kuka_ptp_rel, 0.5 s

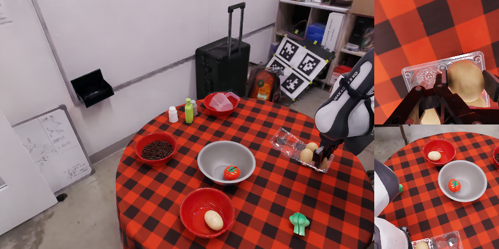R joints -23 40 -5 -130 11 170 -30, 440 -239 39, 0 0 -100, 12 99 0, 45. Camera 292 494 718, 59 -51 -62, -68 -73 -5

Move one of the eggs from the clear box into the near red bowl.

PTP_REL {A1 1.41, A2 -6.83, A3 -1.61, A4 -3.62, A5 -0.79, A6 -3.15, A7 0.63}
GRIP(5.0)
